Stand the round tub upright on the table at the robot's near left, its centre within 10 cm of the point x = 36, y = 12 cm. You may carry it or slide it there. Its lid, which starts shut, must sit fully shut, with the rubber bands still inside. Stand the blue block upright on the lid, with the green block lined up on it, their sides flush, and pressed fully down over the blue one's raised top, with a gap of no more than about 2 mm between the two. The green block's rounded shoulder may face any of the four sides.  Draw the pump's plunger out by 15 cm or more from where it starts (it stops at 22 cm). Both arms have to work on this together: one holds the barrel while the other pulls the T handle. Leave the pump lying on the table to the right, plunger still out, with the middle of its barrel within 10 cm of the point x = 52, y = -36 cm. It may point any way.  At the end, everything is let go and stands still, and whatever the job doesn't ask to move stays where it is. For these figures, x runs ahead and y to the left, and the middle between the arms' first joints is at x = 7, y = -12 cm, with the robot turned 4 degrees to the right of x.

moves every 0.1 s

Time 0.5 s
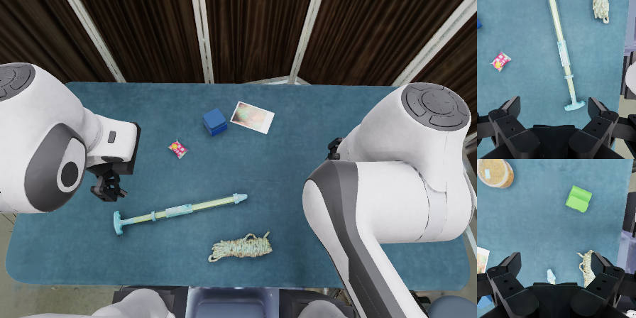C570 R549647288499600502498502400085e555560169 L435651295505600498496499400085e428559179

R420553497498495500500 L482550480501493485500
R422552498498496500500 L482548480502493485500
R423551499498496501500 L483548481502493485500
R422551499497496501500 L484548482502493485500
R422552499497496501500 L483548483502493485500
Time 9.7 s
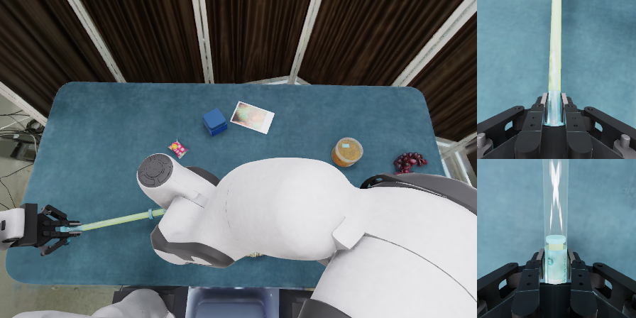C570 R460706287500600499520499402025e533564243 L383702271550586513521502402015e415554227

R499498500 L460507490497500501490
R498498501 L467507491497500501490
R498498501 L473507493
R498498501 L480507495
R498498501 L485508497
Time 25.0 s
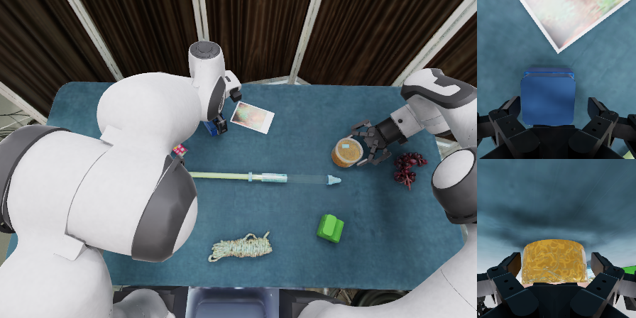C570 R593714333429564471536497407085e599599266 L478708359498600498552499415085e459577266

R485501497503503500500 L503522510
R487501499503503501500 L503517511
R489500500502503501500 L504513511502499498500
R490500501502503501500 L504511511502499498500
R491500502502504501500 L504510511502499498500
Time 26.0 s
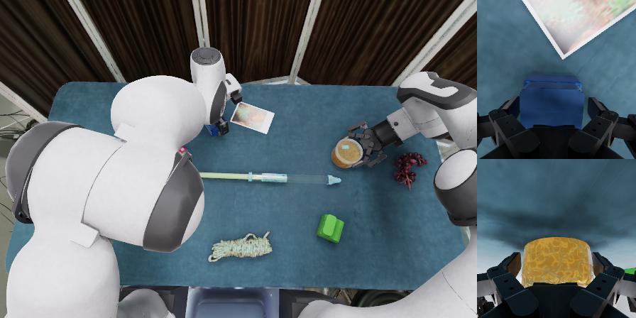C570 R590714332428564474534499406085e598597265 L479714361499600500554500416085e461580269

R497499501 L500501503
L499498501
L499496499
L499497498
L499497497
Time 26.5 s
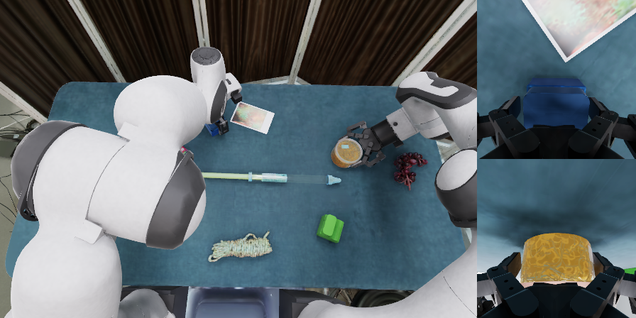C570 R589714332428564474533500406085e597595265 L479714362500600500553500415085e461581270

L499497497
L499497497
L499497497
L499497497
L499497497
L499497497
R501501501500500500460 L499498497499500499460
R501501501500500500460 L499498497499500500460
R501501501500500501460 L499499496499500500460
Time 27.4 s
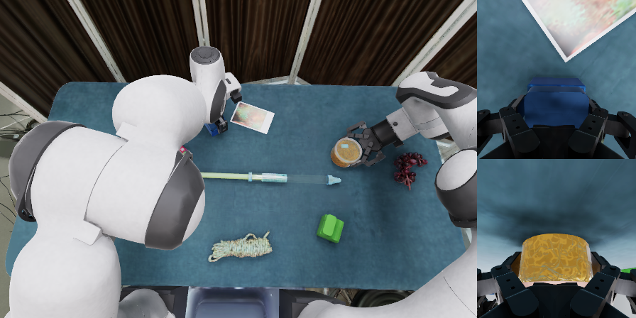C570 R589714332428564475533500406079e597595265 L479714362500600500553500415064e461581269

R501501500500500500460 L499500497499500500460
R501501500500500500460 L500500498499500500460
R501501500500500500460 L500500499500500500460
L500500500500500500460
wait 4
R501492500 L500492500
R501482500 L500483500
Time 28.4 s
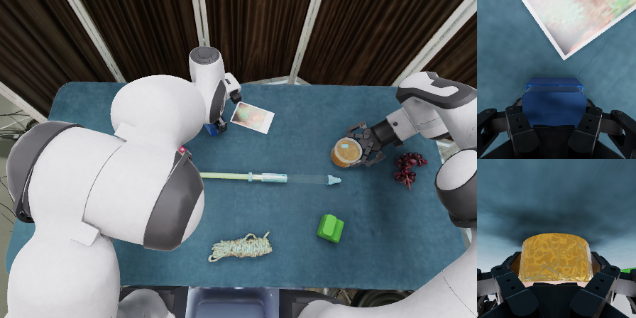C570 R589714332428564475533500406079e597595264 L479713361500600500553500415060e460580269

R496463498 L494470497
R490444496 L487459493
R472439489499501501490 L470460484
R455443480499502500490 L455466476
R433459469497504500490 L438475466
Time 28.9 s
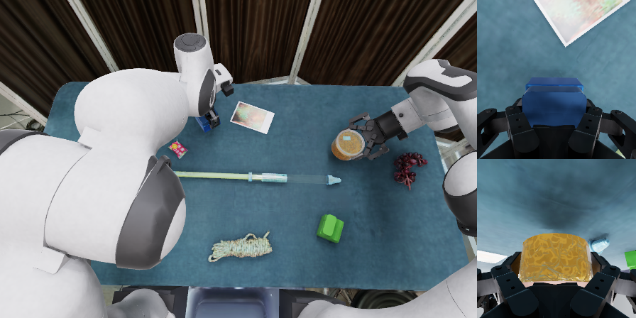C570 R584701334426564477532503405079e594587261 L472701359502600500553499415060e455572263

R418475460497504499490 L428482460
R410487455497505498490 L423484458
R408493452497505497490 L422484459
R410493451497506497490 L424483460502501502490
R413491452497506496490 L425482461503502502490
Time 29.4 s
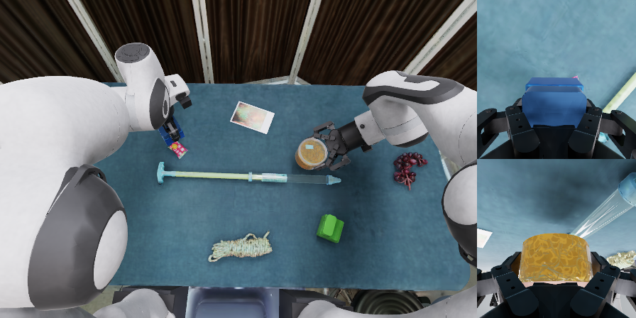C570 R551699324424562481527503404079e582573255 L443696344501600497554497416060e443562252

R416490453497506496490 L427481462503502502490
R418490454497506496490 L427481462503501501490
R418491455498505496490 L431481465503501501490
R419492455498505495490 L434482468503501502490
R420493455498505495490 L444484474503501502490
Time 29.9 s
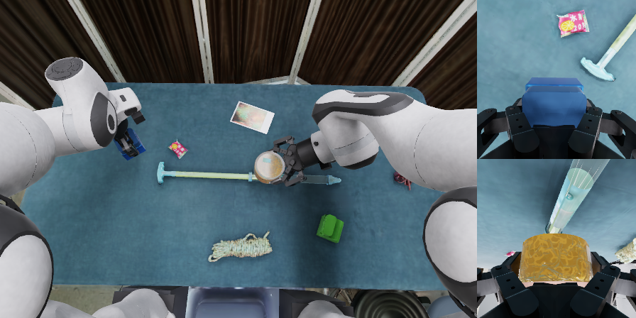C570 R518698313422561486520502402079e569565249 L416691330502600497553497416060e432556241

R421493455498505495490 L453486480503501502490
R422494456498504496490 L467489487503501502490
R423494457499504496490 L477492493502502503490
R424495458499504496490 L487494498502502503490
R424496459499504496490 L492496502502502503490
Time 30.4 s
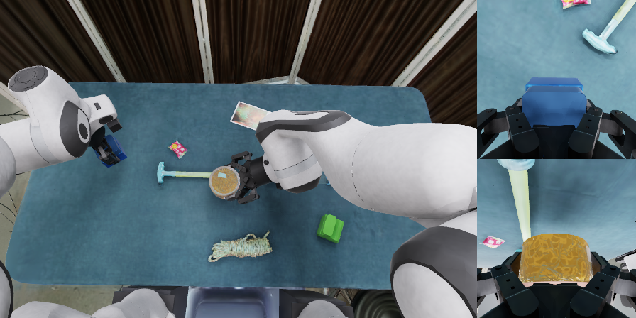C570 R486697301422562490513500401079e556562245 L406688324503600498553497415060e427554235

R425496459500504497490 L494497504502501503490
R425496460500503497490 L494497505502501503490
R430500463500503497490 L493496505502501503490
R433504468500503498490 L493496505502501503490
R444520477 L494496504
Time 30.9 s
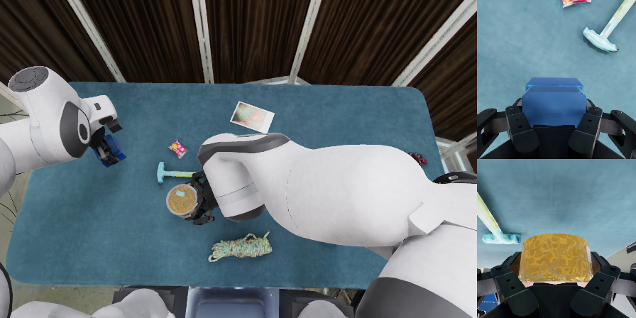C570 R460696289424564494507500400079e546561243 L405688324501600499552498415060e427554234

R453535485 L496497503
R470546493 L497498502
R483550500
R492542504
R495531506
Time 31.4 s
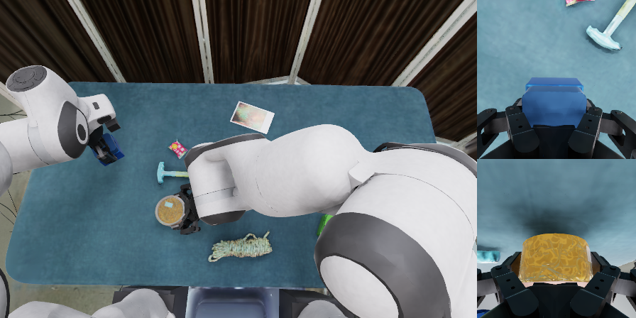C570 R450709284424565494507499400079e541572257 L404687325500600500552500414060e427554234

R494516505
R492505503
R493500501
R494500499
R495500499
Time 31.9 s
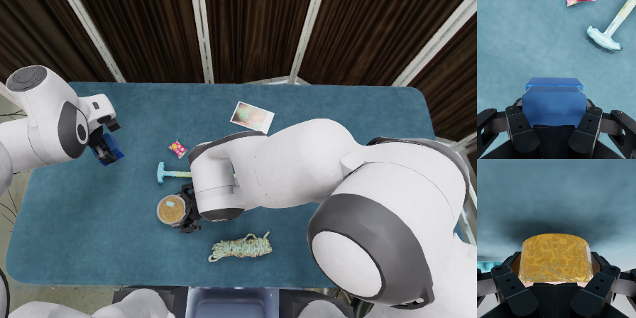C570 R449714285423564495506499400079e541576261 L404687325500600500552500415060e427554234

R495500499
R495500499
R495500499
R496500499
R497500499
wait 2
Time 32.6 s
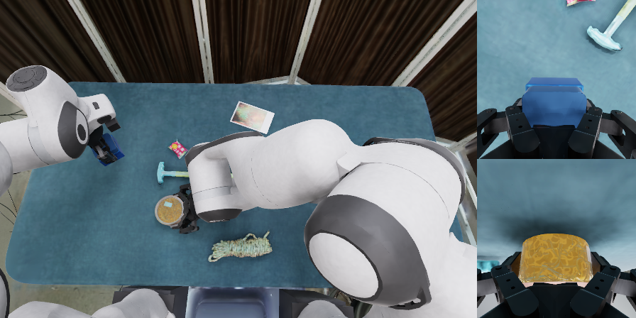C570 R448714285424564495507499400079e540576261 L404687325500600500552500415060e427554234

hold
hold
R501500500500501500514
R501500500500501500506
R501500500500501500506
hold
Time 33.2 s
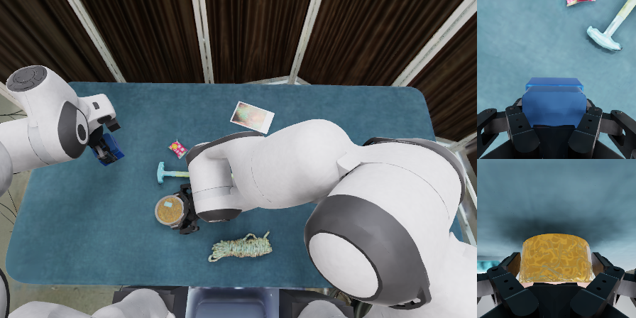C570 R448714285423564495506500400085e540576261 L404687325500600500552500415060e427554234

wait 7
R503498500
R507497500
R517491501
R527486501
R536467501
R542449499
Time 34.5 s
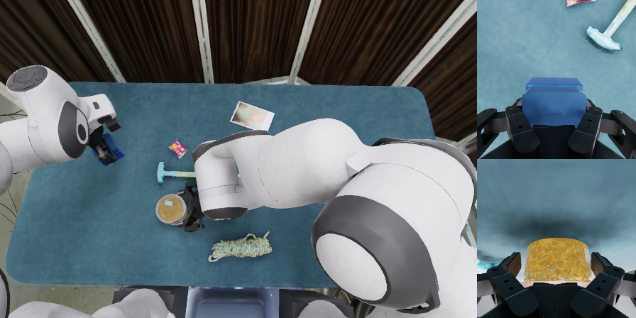C570 R452713287424565497504500400085e542575260 L404687325500600500552500415060e427554234

R545442495500496498500
R548443490500493495500
R552457484501489490500
R555471479501487487500
R560484477501484484500 L501501499
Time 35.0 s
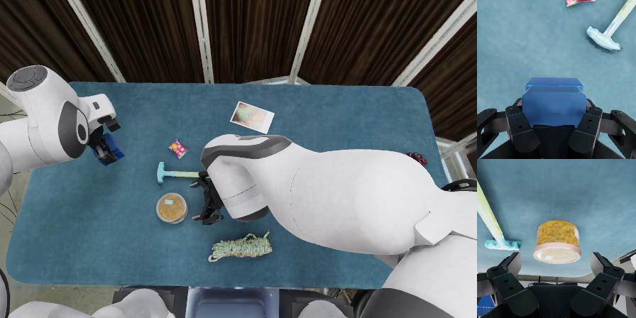C570 R468697289429570492514503401085e546560240 L404687325500600500552500415060e427554234

R563492477501483482500 L502501499
R573497478502481480500 L507501495
R580499478503480478500 L511502490
R591499477505478476500 L526504477
R598498475507477474500 L540505466
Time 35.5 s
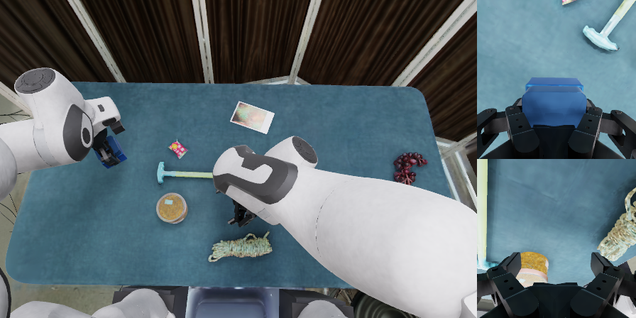C570 R489697285448584482538504407085e547555228 L406688324499600499553500415060e427554234

R603497474510476473500 L551504457
R605497474512476473500 L558502451502500497490
R606496473514475474500 L558500449503500497490
R607497474516474476500 L557499449503500497490
R608498476513474482500 L556499449504500497490
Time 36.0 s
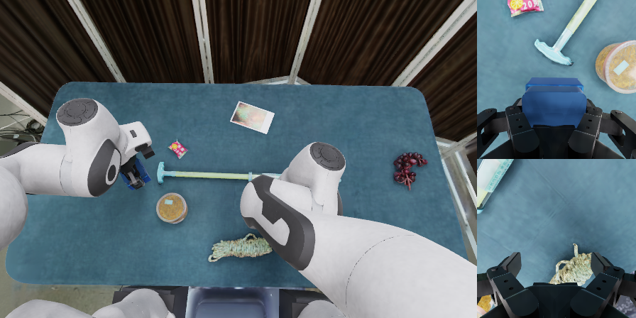C570 R525697280482597487569503427085e546552209 L426693306497600497553499415060e426552222

R609499476508474488500 L555499450504500497490
R604499477504475492500 L552500452504500497490
R597500479502477495500 L549500455503501497490
R580501481500480496500 L541499462503501498490
R566501482499483496500 L534498468503500498490
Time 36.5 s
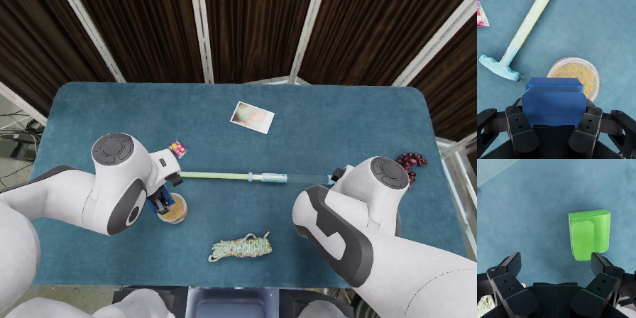C570 R556697275490599490587503450085e547552201 L443695292498600497552499415060e425551212

R547501484499488496500 L524497477503500498490
R533501485498491496500 L517497484503500498490
R520501486498494497500 L510496490502500498490
R513501487498497497500 L506496494502500498490
R510502488498498497500 L504495496502499498490
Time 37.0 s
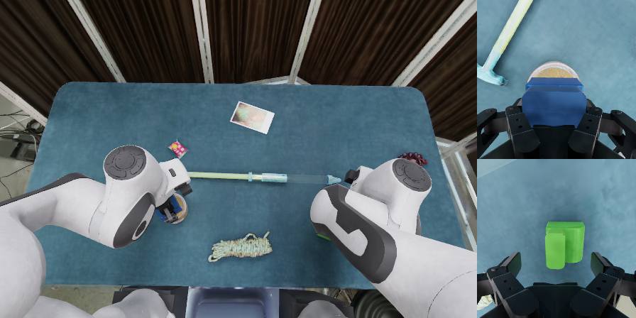C570 R567697274492599490592503460085e548552202 L448695286498600498552499415060e424552208

R509502488498499497500 L504495497502499498490
R509502488498499497500 L504495497502500498490
R509502488498499497500 L504495497502500498490
R508501489498500497500 L504496497502500498490
R506500492 L503497497
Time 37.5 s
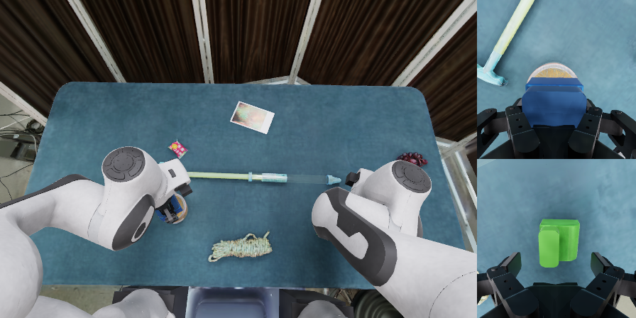C570 R569698272494599488592501462085e548552201 L449694286499600499552500415060e423552206

R503499495 L502498497
R501498498 L501500498
R500497499
R499498500
R499498500
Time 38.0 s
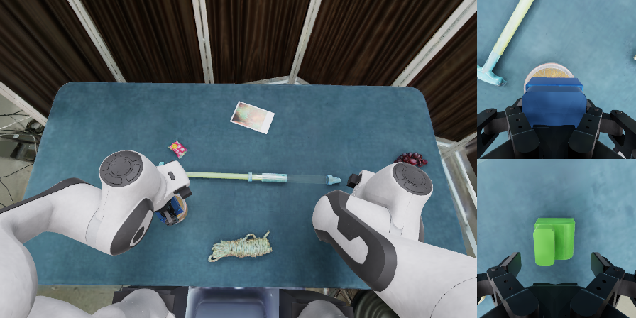C570 R570697271495599488592500461085e548552200 L449694285500600501552501415060e422552204

L500501502
R498500500
R498501500
R498501500 L500501502
R498501500 L500501502
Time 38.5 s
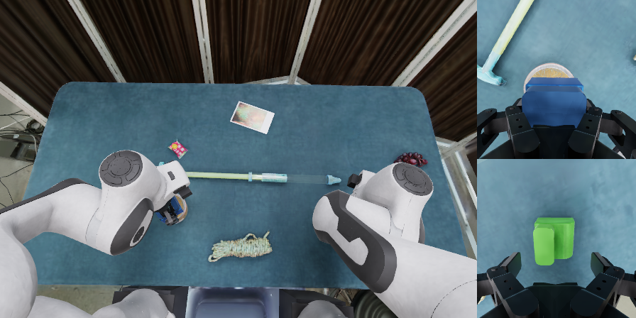C570 R570697271495599488592500461085e547552200 L449694285500600500553500415060e422552204

R498501500 L500501502
L500501502
L500501502
L500501502
L499502501
L499502501
L499502500
hold
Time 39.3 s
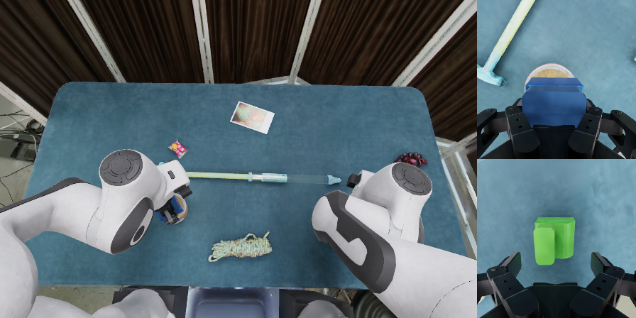C570 R570697271495599488592500461085e547552200 L449694285500600500553500415060e422552204

hold
hold
hold
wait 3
R500505501 L500502501
R500509501 L500503502
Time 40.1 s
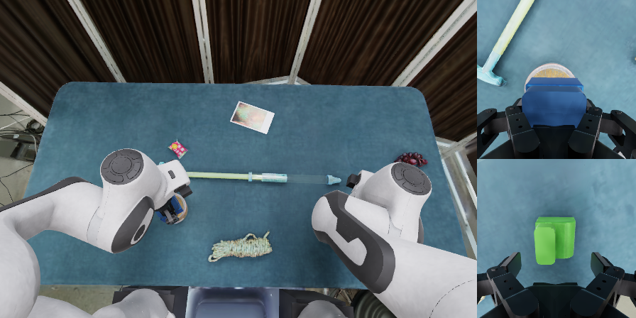C570 R569697271495599488592500461085e547552200 L449694285500600500553500415060e423552205

R500521501 L500508503
R501532502 L499513504
R501539502 L499515503
R501542502 L499515502
R501537502 L499512502
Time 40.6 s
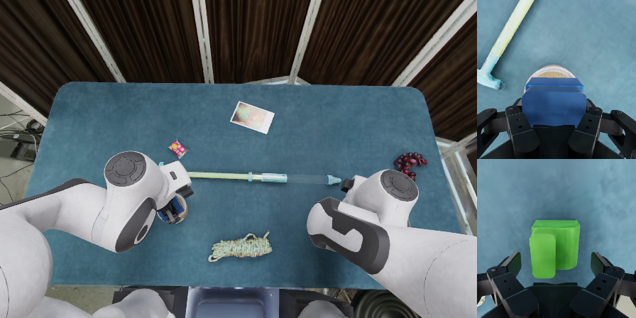C570 R569707270496599488592499461085e553552212 L449698286500600500553501415060e425551211

R502532503 L499509502
R504523505 L499505502
R505515508 L499503501
R506508509 L499502501
R506504510
